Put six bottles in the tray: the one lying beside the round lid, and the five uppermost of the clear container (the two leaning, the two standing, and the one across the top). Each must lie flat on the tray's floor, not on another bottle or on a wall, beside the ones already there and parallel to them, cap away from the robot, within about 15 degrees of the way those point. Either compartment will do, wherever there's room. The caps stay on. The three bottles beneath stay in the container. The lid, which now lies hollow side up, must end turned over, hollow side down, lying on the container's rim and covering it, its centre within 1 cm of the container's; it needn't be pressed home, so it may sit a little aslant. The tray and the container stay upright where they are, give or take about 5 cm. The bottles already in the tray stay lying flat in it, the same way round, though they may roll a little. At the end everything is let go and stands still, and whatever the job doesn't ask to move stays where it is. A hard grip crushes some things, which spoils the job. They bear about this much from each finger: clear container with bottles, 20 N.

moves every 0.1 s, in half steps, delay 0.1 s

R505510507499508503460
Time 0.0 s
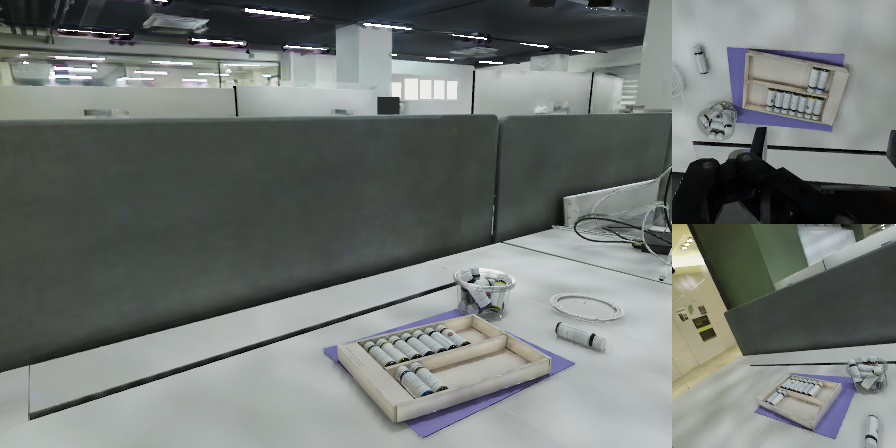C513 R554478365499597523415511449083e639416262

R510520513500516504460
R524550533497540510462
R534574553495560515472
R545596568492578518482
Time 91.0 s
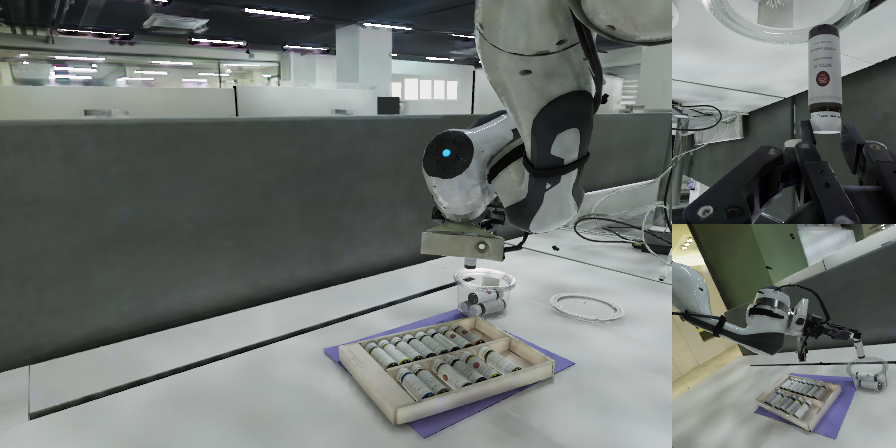C513 R568555472537553576409502542021e557461331

R484488412432480493490
R486500411423474497490
R494514410419470496490
R496526420432474497490
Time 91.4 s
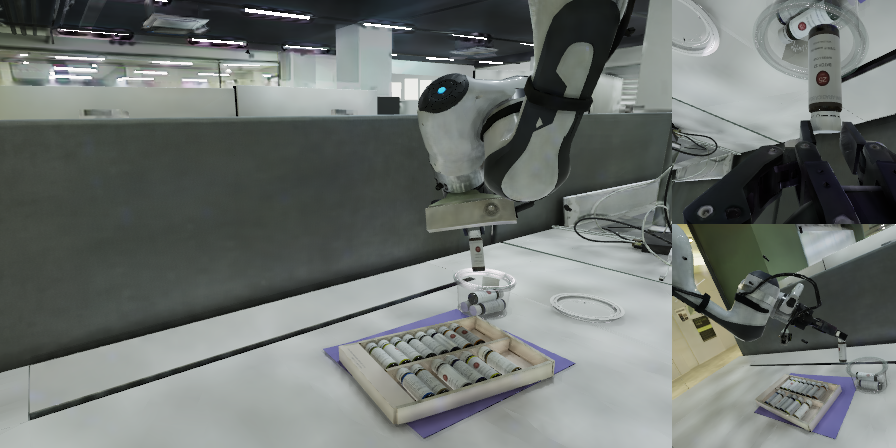C513 R566554460535574557407519531021e573440335

R493538414425468500490
R496548405418462501490
R495560392405456506490
R494560395403452511490
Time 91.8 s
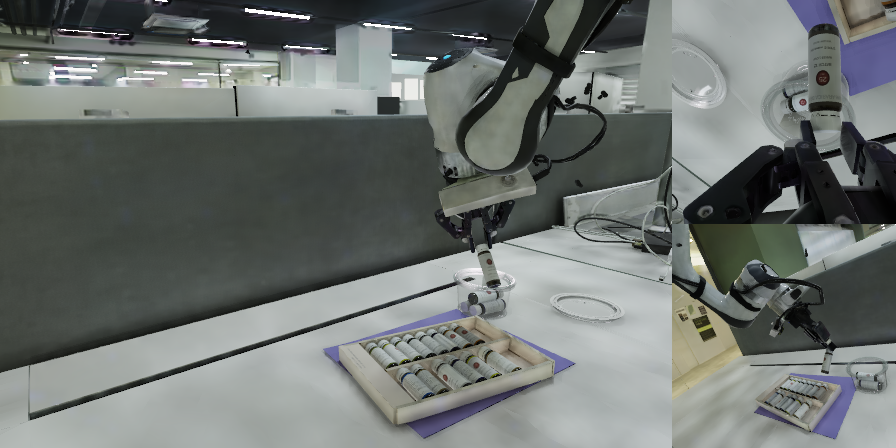C513 R565559446529591529404528508021e587433340

R493562402404450519490
R491568409407452525490
R489596429422460525490
R486626450436468524490
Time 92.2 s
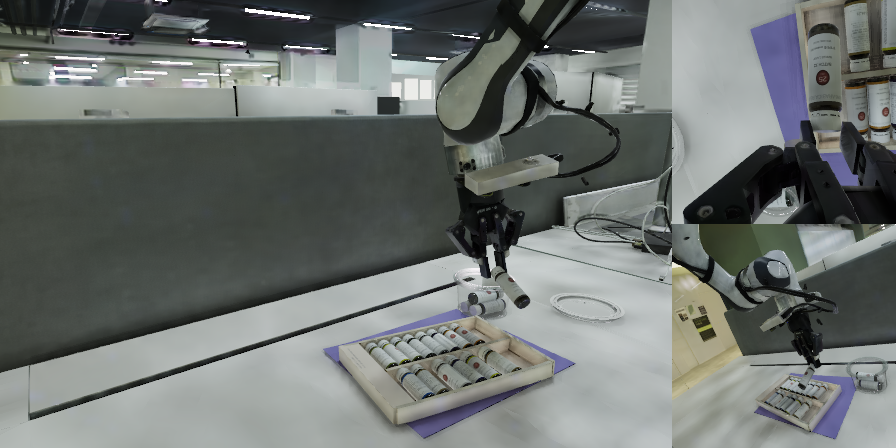C513 R565565429520597488405516474021e595434347

R486628476457480517490
R486616493474488511490
R488580507485496506490
R489546511493498505490
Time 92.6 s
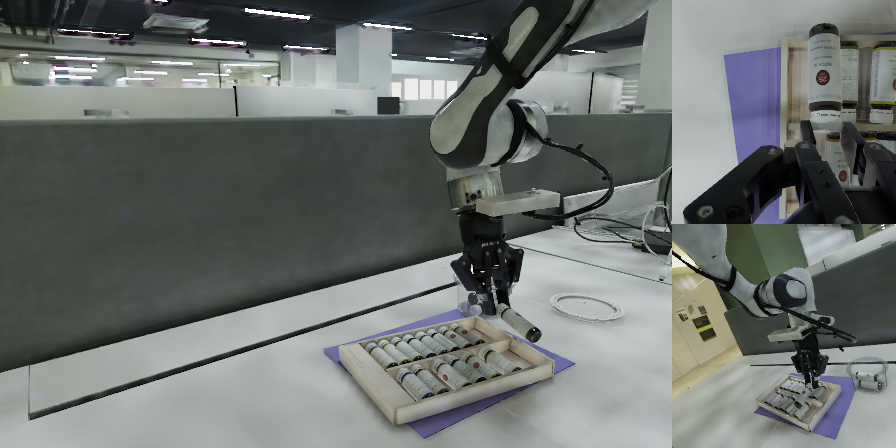C513 R565580422516594470408503461021e596443355

R491524515495500504490
R494514513
R497514510
R499516507
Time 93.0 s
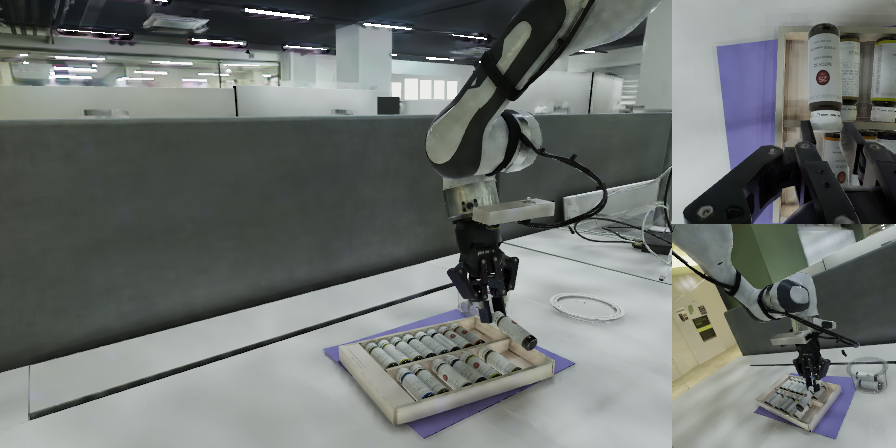C513 R564582423515594469408502460021e596446357

R500518506
R500516504
R500512504
R499504503
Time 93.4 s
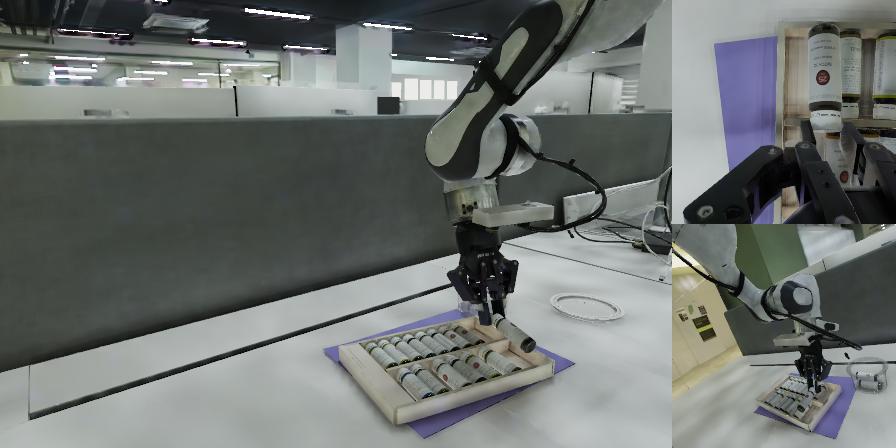C513 R564584424514594468408500461021e596448359

hold
R499494498
R499494498
R500496496
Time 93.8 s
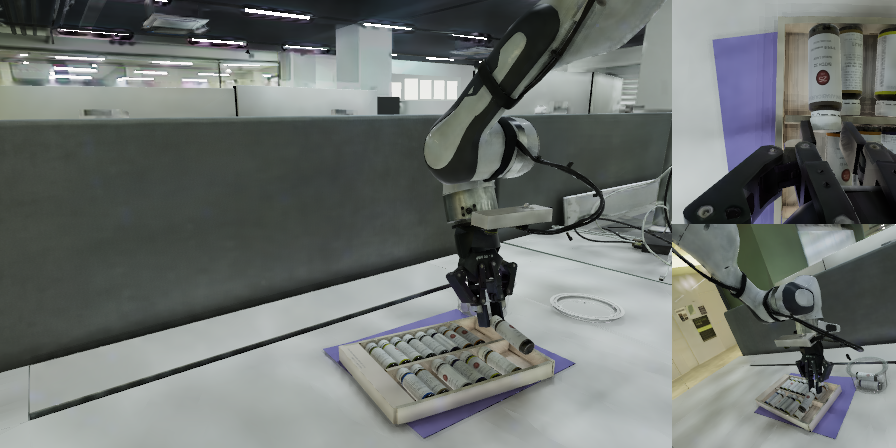C513 R564585424514593467408500461021e596449359

R501496497
R503496497
R503496497
R503496497
R503496497
R499506498
R497514499500502500490
R498522496
R500530494
R503534490
R504534488499502498490
R502530488
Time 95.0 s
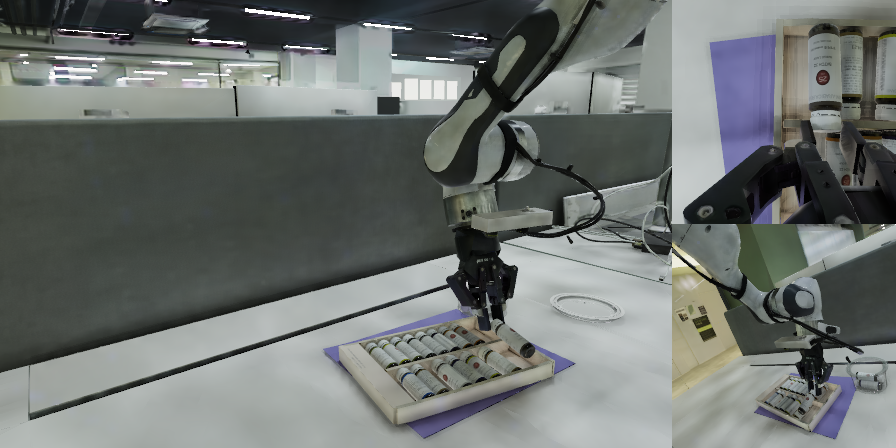C513 R564586423514593466408500461021e596450360

R503526490499502498490
R501520493497502497490
R501518493
R501516493497502497490
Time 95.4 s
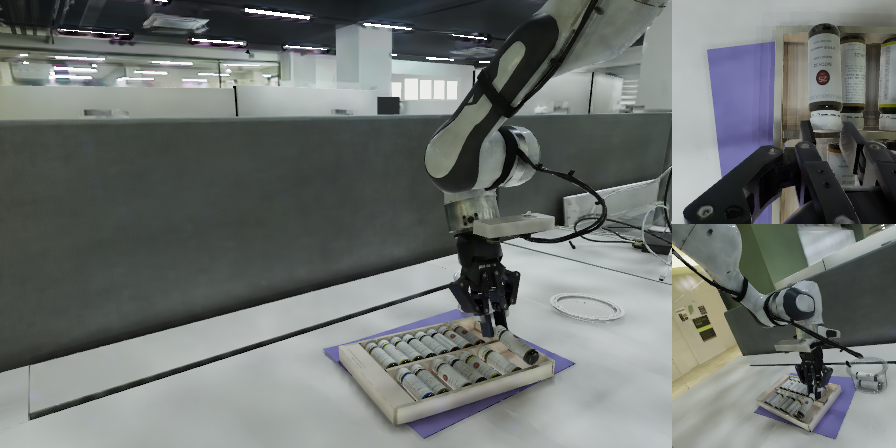C513 R565588421515592465408500461021e595451360

R500514496497502497490
R499512498
R499512498
R499514498
R499514498
R499512498
